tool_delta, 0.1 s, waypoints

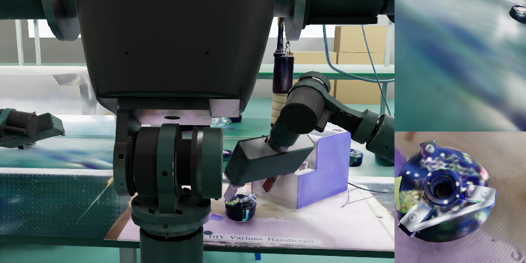R 102 303 858, -28 79 54, 86 -4 50, 86. L -416 277 1219, 7 35 93, 96 -27 3, 86. Camera 366, 0 21 98, 100 0 0

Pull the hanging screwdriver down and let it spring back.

R511525437495532502501 L500500500500500500500
